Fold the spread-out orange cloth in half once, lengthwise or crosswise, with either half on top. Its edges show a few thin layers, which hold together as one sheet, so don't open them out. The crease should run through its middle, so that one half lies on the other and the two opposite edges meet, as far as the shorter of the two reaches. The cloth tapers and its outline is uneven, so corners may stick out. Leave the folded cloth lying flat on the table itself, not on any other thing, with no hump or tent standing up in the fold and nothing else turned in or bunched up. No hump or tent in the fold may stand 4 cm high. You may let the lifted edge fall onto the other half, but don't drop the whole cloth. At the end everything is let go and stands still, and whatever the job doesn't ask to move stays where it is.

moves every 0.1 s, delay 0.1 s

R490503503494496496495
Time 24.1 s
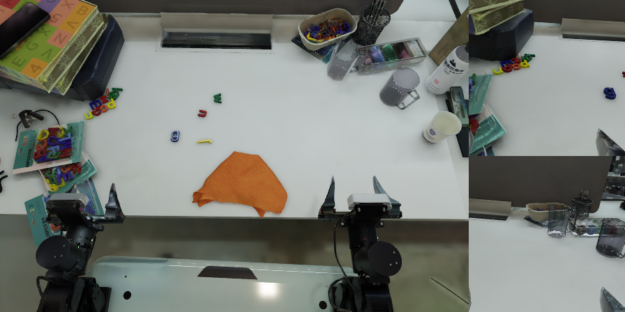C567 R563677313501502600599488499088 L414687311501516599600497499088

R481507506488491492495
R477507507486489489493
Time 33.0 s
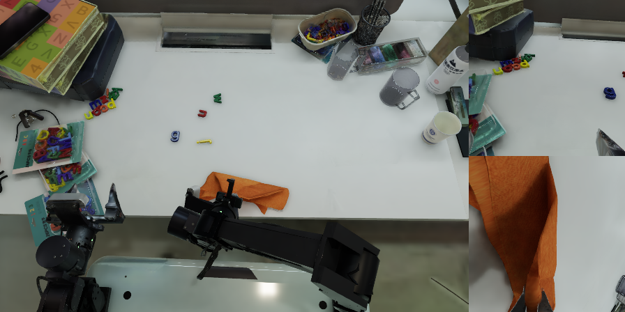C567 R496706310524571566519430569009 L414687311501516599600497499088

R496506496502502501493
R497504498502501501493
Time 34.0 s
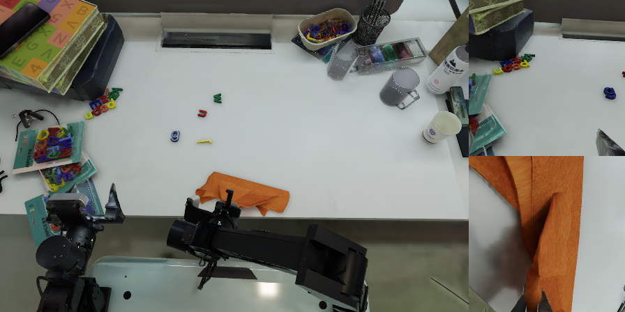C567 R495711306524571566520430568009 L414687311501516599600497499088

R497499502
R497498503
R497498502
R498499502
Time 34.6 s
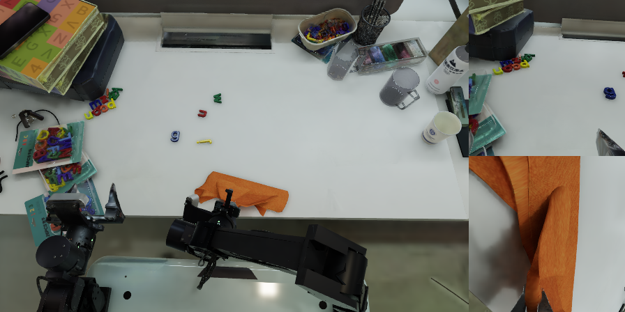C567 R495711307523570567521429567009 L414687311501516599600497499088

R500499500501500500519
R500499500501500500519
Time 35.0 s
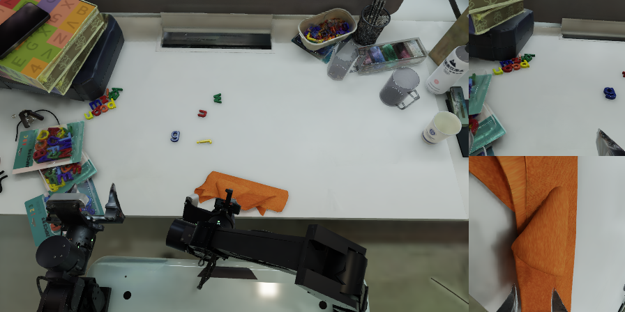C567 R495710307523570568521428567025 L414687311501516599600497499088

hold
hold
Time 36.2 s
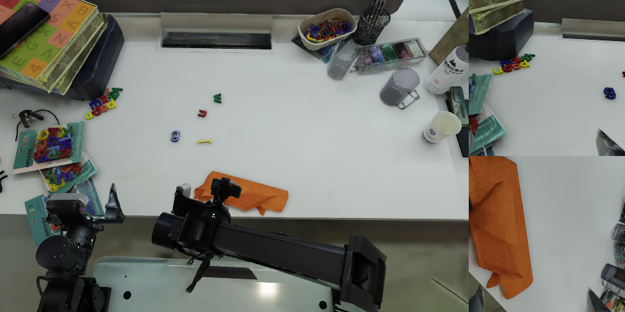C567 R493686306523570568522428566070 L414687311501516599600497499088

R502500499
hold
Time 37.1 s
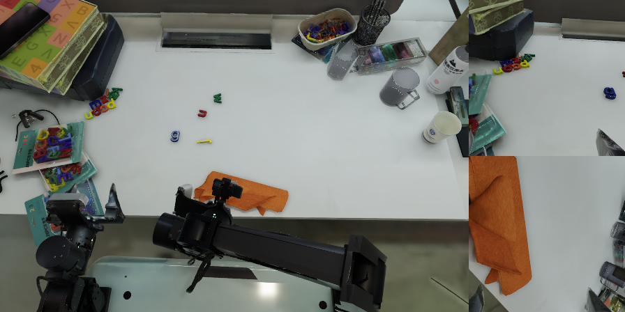C567 R494685305524570568521428567070 L414687311501516599600497499088

hold
hold
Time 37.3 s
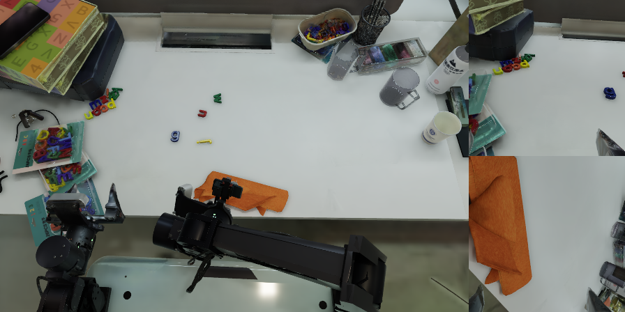C567 R494686305524570567521428567070 L414687311501516599600497499088

hold
hold
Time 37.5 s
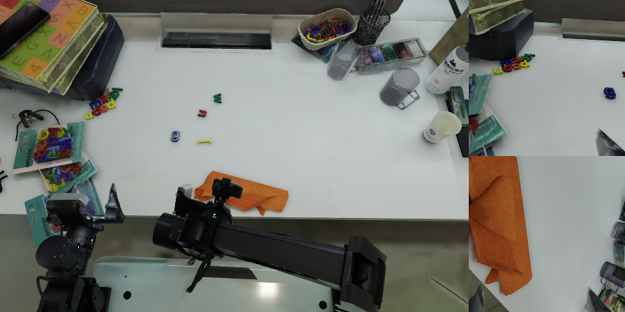C567 R494686305524570567521429567070 L414687311501516599600497499088

hold
hold
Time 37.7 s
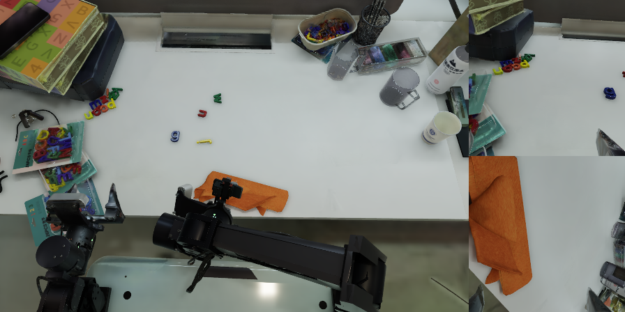C567 R494686305524570567521429567070 L414687311501516599600497499088

hold
hold
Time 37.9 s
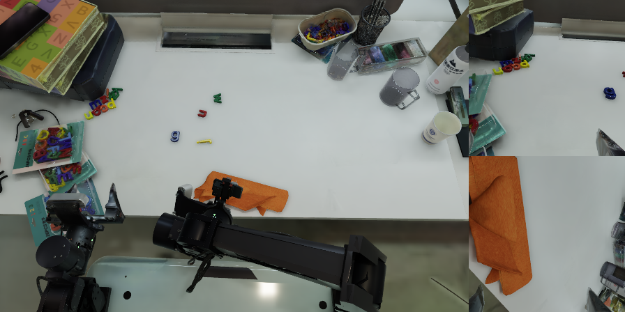C567 R494686305524570567521429567070 L414687311501516599600497499088

done
